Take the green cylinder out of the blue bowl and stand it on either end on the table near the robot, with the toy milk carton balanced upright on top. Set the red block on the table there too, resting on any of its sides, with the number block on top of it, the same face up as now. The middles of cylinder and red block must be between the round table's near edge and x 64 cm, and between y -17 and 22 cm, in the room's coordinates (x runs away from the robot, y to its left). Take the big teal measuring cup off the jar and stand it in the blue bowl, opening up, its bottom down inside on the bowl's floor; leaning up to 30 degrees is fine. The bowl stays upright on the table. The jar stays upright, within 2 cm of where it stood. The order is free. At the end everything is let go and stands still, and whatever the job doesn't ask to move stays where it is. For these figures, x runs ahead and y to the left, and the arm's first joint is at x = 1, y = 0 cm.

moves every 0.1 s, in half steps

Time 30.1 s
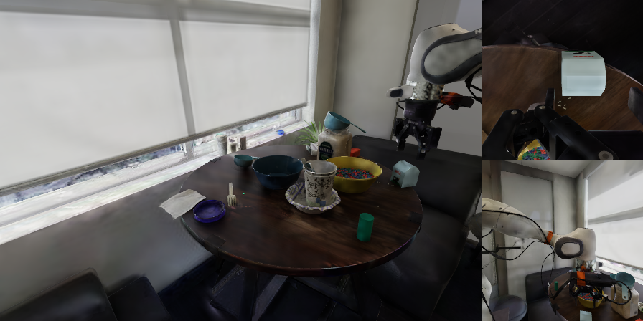C523 R628575420500600499512499401076e673481313

R504568506
R501580511
R498576514
R495568515
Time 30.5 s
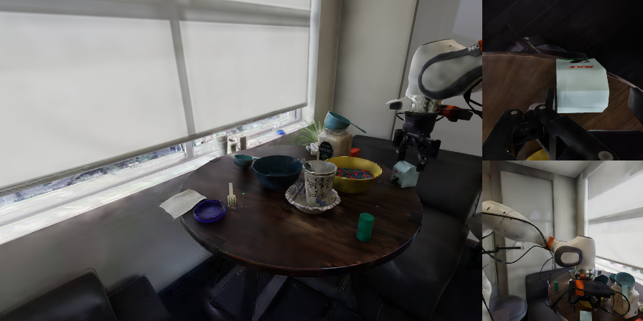C523 R629585419501600498511498401076e672481315

R496550518
R496538518
R498524518506496502500
R499516516506496502500
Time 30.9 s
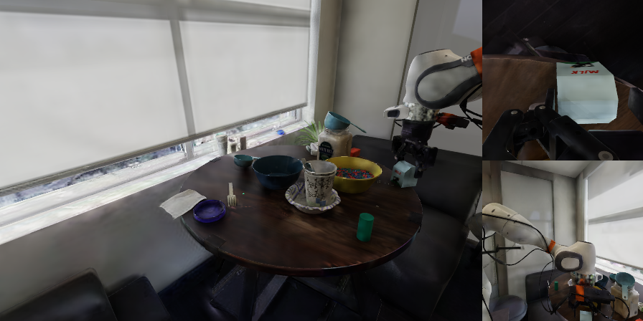C523 R629589419501600498510498401076e670481316

R499512516504496501500
R499510516
R499510516
R499510516
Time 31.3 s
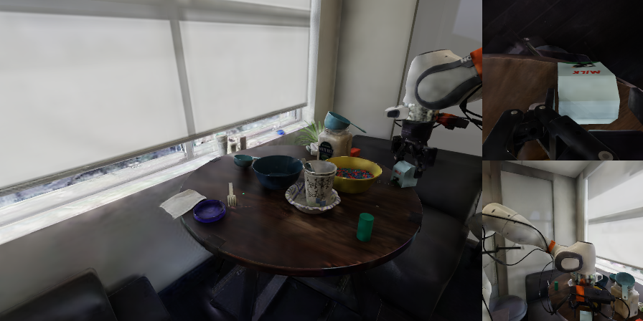C523 R629589420501600499511499401076e670481316

R498510514
R499508510
R500504506
hold
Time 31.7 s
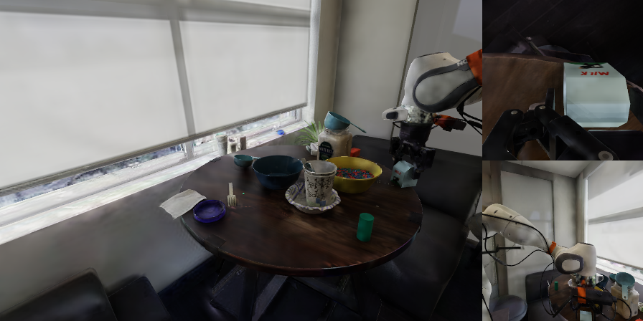C523 R628591421501600500512499401076e669481317

hold
hold
hold
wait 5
R499498497500500500460
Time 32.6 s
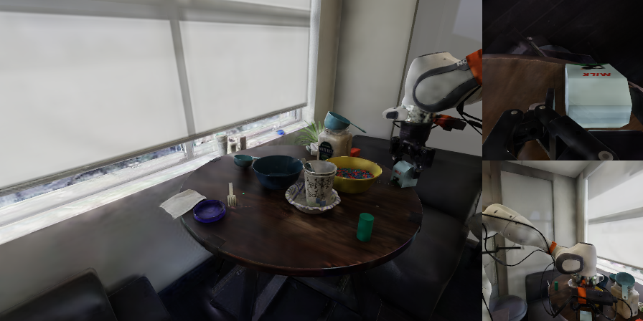C523 R629591422500600500512500401075e669481317

R499500497500500500460
R499500497500500500460
R499500497500500500460
R499500497500500500460
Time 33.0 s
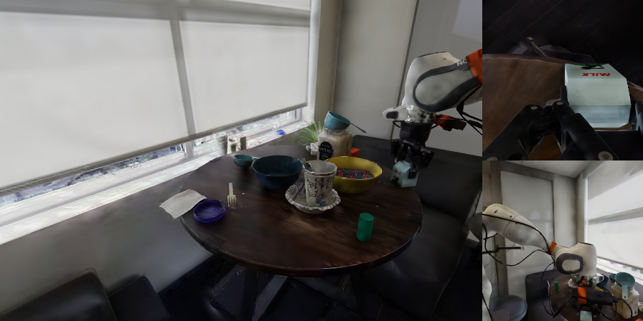C523 R629591422500600500512500401051e669481317

R499500497500500500460
R499500497500500500460
R499470497500500500460
R499440497
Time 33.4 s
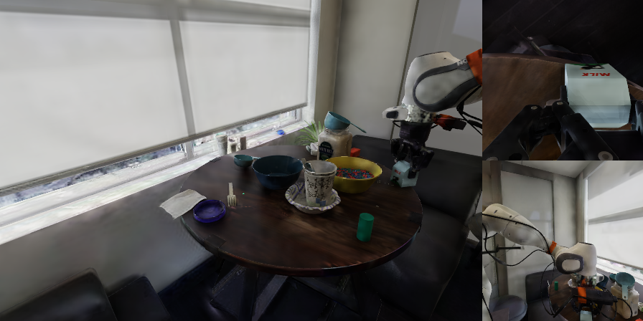C523 R628590422500600500512500401051e669481317

R485394482
R473358466500504500490
R443360435501508498490
R422378411501512496490
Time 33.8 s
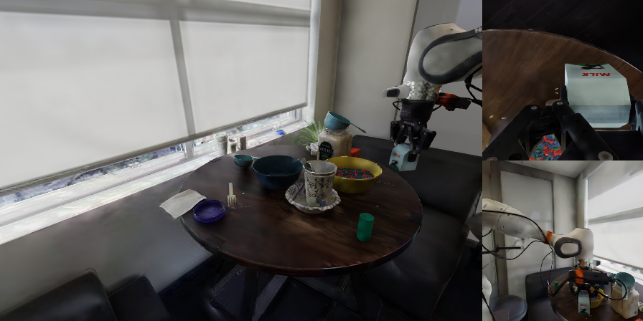C523 R623575419498600500512500401051e673481312

R404418393500514494490
R393450383498516493490
R390480380498516493490
R388500379498518493490
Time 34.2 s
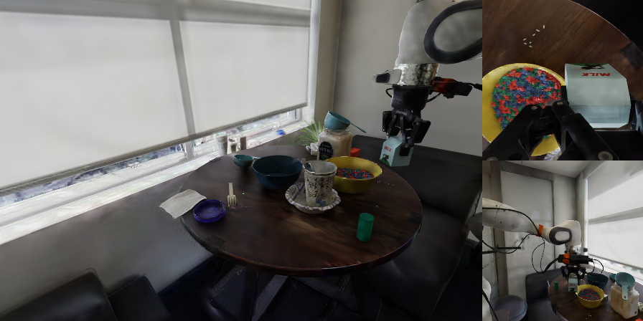C523 R605563403498600501507501400051e676481305

R387512375497518495490
R388516373497518495490
R387516375499518497490
R386516379499518497490
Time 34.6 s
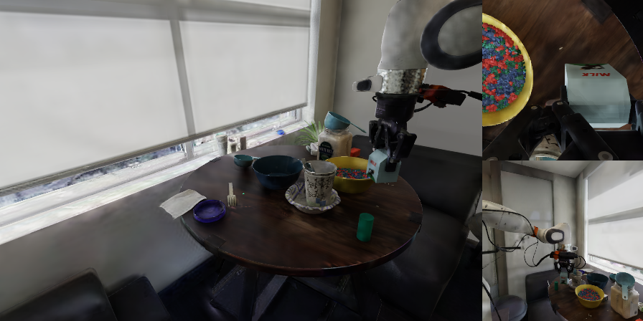C523 R586564384500600500501500400051e675481304

R389516388501518498490
R392518400501518498490
R411518425500516500490
R427516447500514500490
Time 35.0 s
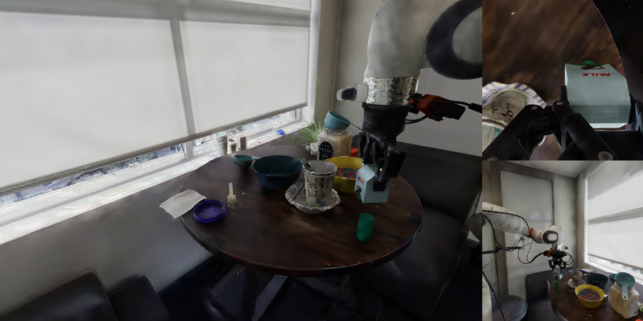C523 R570566364500600500495500400051e671480303

R448510473500510500490
R462506488500510500490
R474502496500508500490
R479500500500506500490
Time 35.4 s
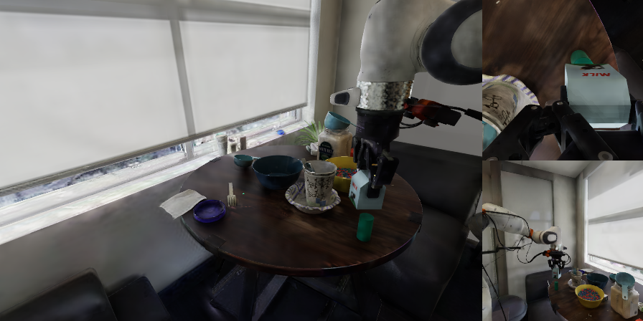C523 R566567361500600500493500400051e669480303

R483500501
R485502501
R485502501
R485502499
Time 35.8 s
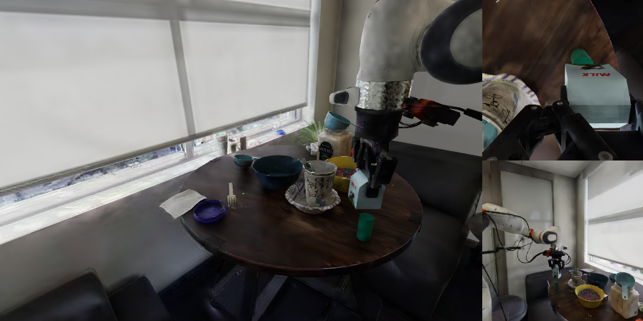C523 R565566361500600500492500400051e669480304

R487502500
R491502501
R495502503
R499500504
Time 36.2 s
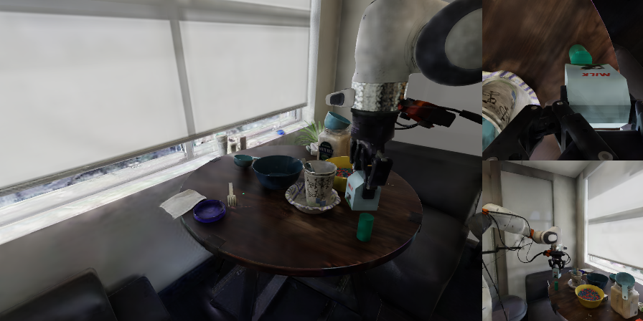C523 R563567361500600500491500400051e668480304

R503500505
R503498503
R504498501
hold
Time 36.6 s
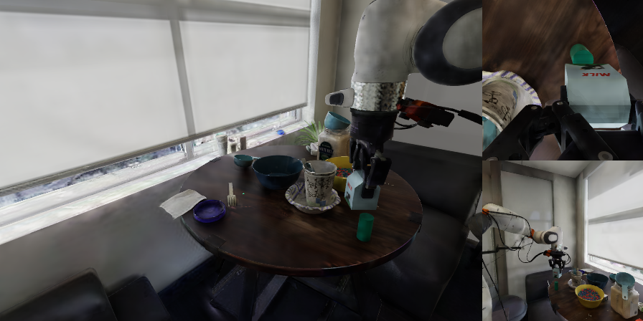C523 R563567362500600500490500400051e668480305

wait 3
R504500501
R521514499
R537530497
R537542495
R533550496
R523542495
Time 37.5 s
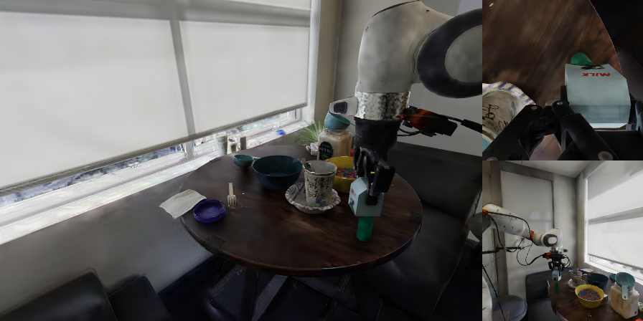C523 R566572361501600499489499401051e668480304

R518534495
R514520496
R511512497
R511506499
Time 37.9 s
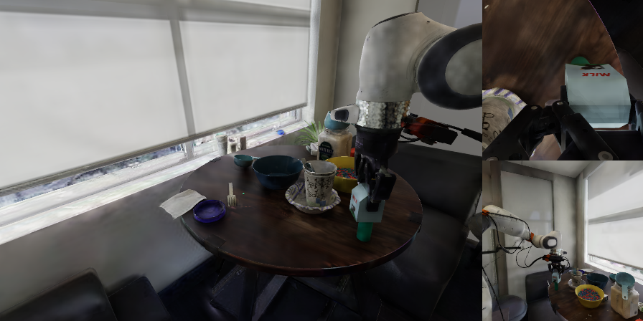C523 R567575361501600499489499401051e669480304

R511504499
R511504499
R511504499
R511504499
R509502499
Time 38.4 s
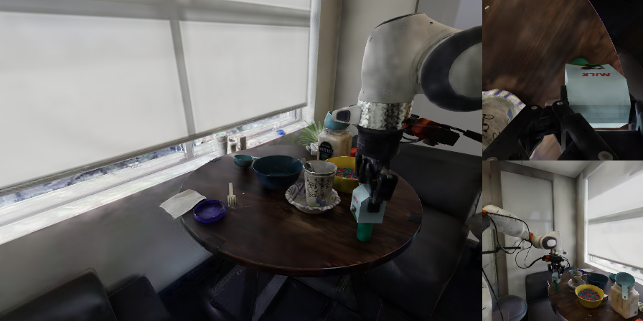C523 R567575361500600500490500401051e669480304

R506500500
hold
hold
hold
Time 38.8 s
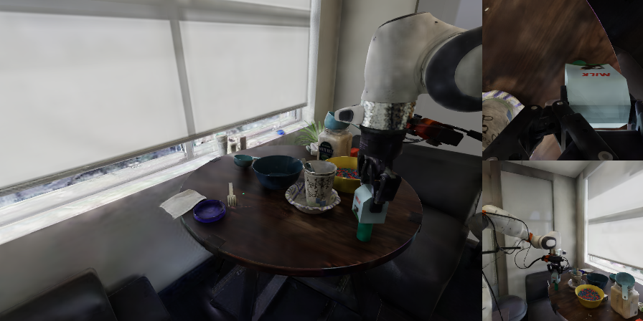C523 R568575361500600500491500400051e670480303

R499502504
hold
hold
hold
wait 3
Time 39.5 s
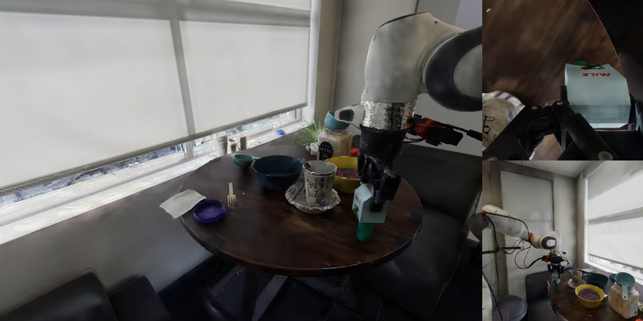C523 R568575361500600500491500400051e670480303

R496502499500500500523
R496502499498500499523
R498502499498500499523
R498502499498500499516
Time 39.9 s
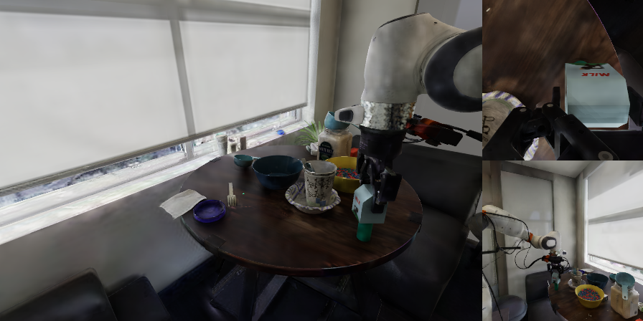C523 R568575361500600500491500400066e670480303

R498500499500500500508
hold
hold
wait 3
R498474499500502500488
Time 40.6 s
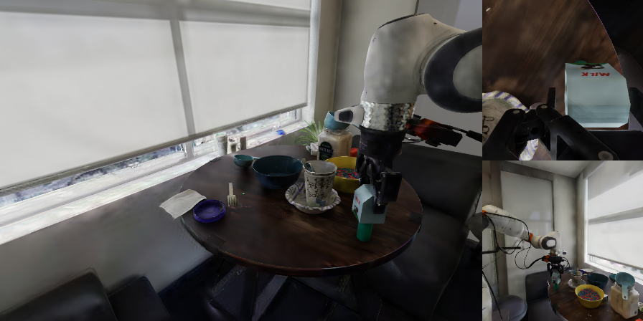C523 R568575361500600500491500400074e670480303

R498446499500502500488
R505420516498502499490
R518404529
R540412572498502499500
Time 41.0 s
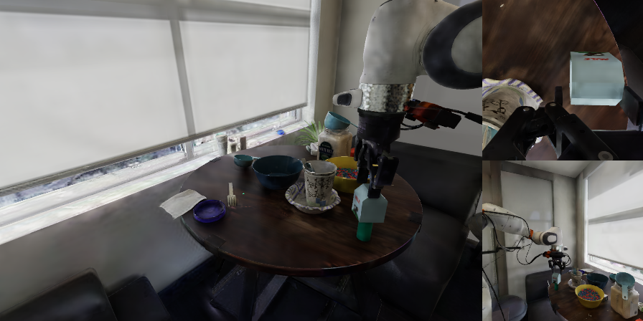C523 R567566365498600501490501400062e670480303

R555426608497504501500
R569444638
R573456650498504499500
R568466653498504499500
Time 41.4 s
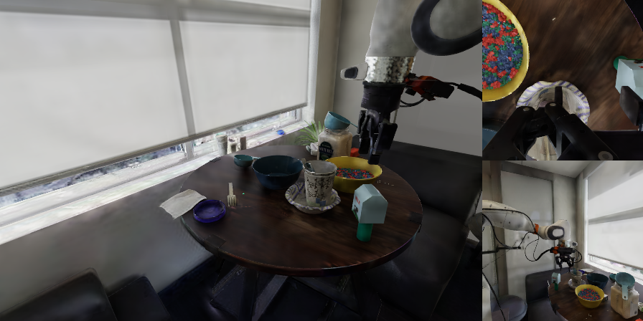C523 R575557382495600502488501401062e671480305

R562472653
R558474651499502497500
R555474653499502497500
R553474654496504499500
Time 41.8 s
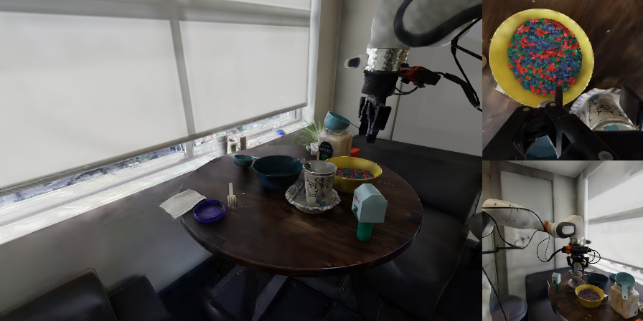C523 R586553409493600504485503401062e665481313

R551474653
R549474653494504500500
R547474654495502503500
R546474656495502503500
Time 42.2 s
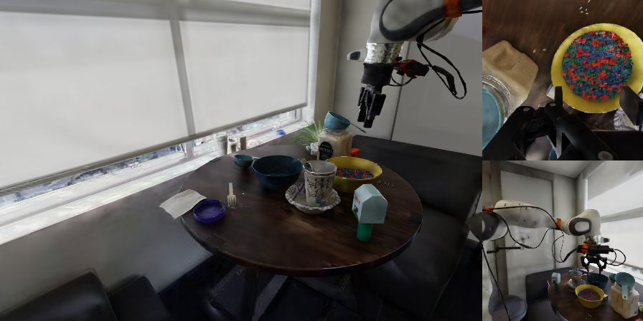C523 R594550430491599505483503402062e659483322

R546474656495502503500
R540474648
R534476640496502501500
R520480612
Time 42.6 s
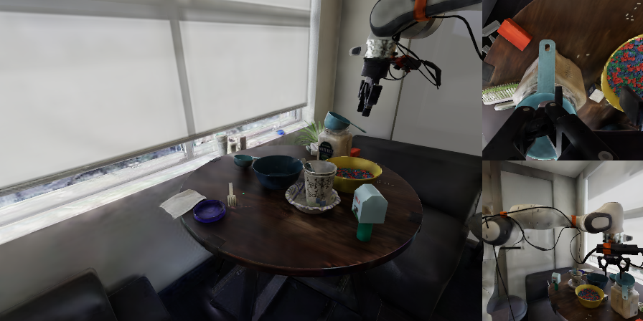C523 R604547455488599505480503402062e651490338

R512482586
R501484555
R495484534496498499500
R493486515
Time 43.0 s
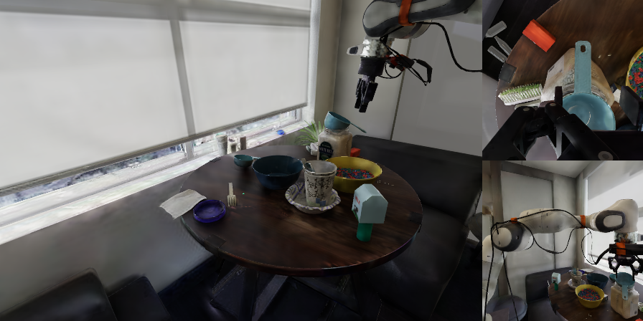C523 R606546465488599505480502402062e648496348

R492486504
R493488496
R494488492
R495490490
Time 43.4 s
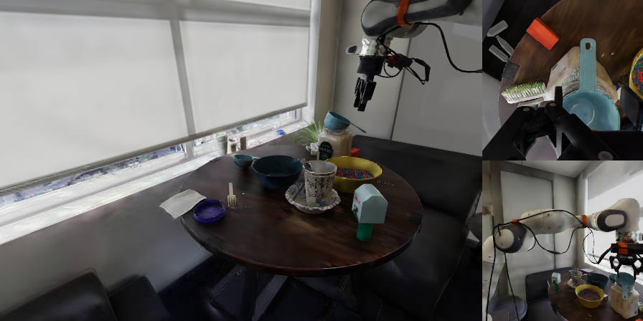C523 R606545466488599505480503402062e647498350

R495492488
R496494492
R497496495
hold
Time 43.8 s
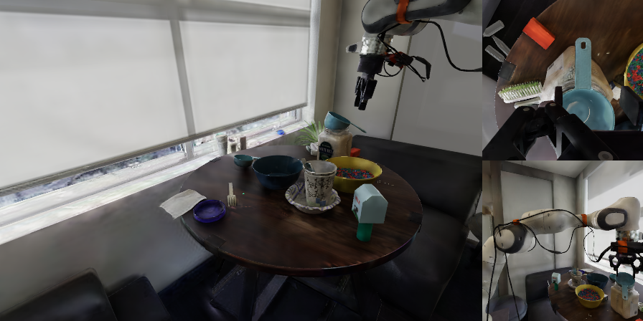C523 R606544465488599503480501402062e647498350

hold
hold
hold
hold
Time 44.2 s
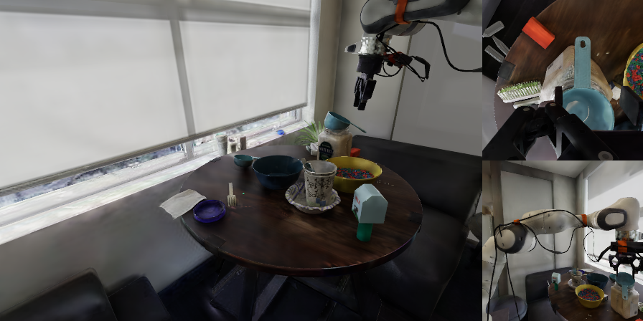C523 R605544465488599503481501402062e646498350

hold
hold
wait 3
R498526499499504497484
R498552499498506493484
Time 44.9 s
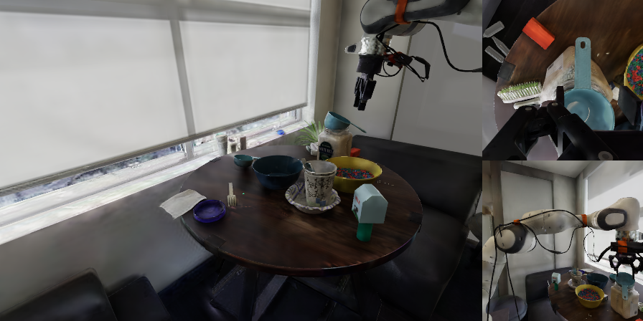C523 R605545465489599503480500402054e646498350

R496578499498506493487
R495596503500506494500
R498588506504506495500
R501576504506506496500
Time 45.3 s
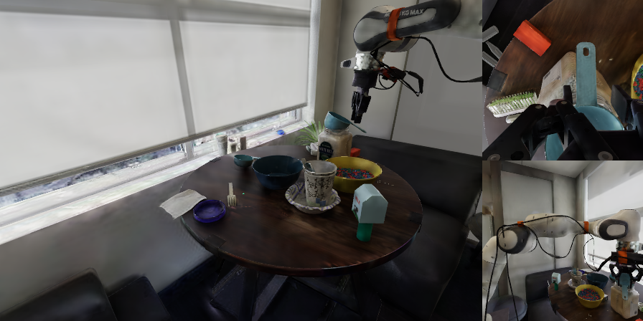C523 R604557465491600501480499402045e645499351

R501552503505504497500
R503534499505504497500
R503518499505504497500
R503508499505504497500
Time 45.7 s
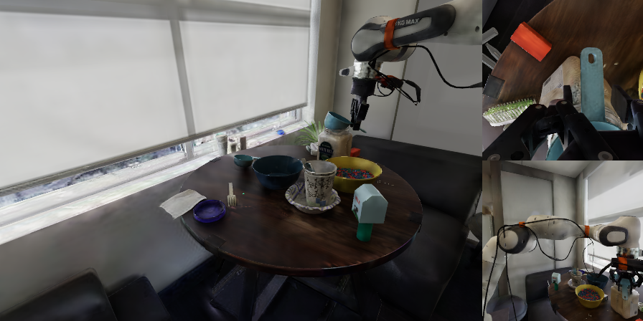C523 R604563466491600500479499402045e644499351

R503504499505504497500
R503502499505504497500
R503502499505504497500
R503502499505504497500
R501502496
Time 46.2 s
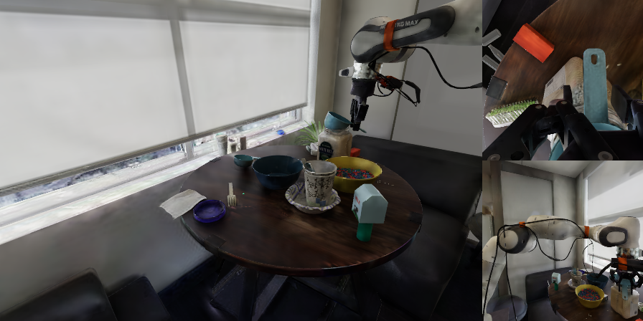C523 R604563466492600502478500402045e644499350

R500500494
R500498494
R500498494
hold
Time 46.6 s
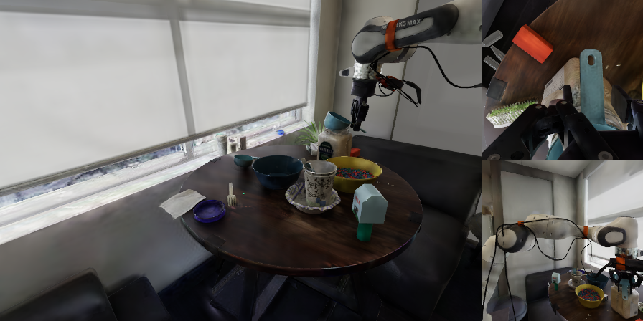C523 R604563465492600503478501403045e645498349

hold
hold
R501502504
R501502504
R501500504
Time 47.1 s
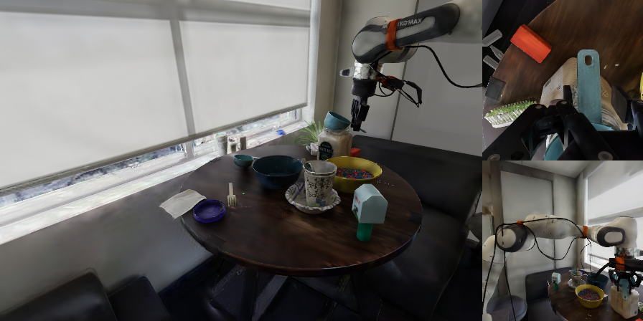C523 R604563465492600503478501403045e645497348

R501502504500500500460
R501502504500500500460
R501502504500500500460
R501502504500500500466
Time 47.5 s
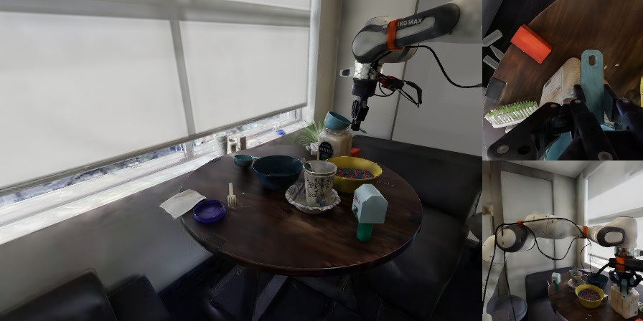C523 R604563465492600503478501403023e645497349

R501502504500500500475
R501502504500500500477
R501502504500500500477
R501502504500500500477
R501502504
R501502504
R501500504
R501500504
R501500504
R501500504
R501500504
R497480503
R494458504
R487436502501496498490
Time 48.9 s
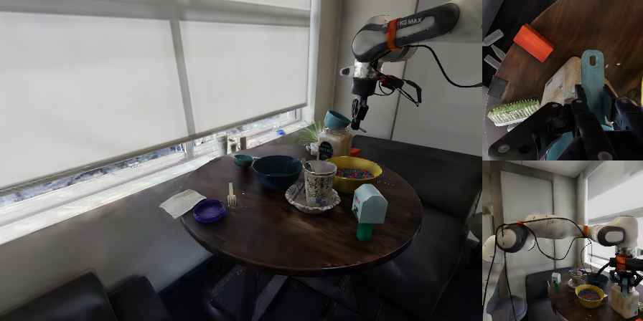C523 R604561466492600504478502403022e645498349

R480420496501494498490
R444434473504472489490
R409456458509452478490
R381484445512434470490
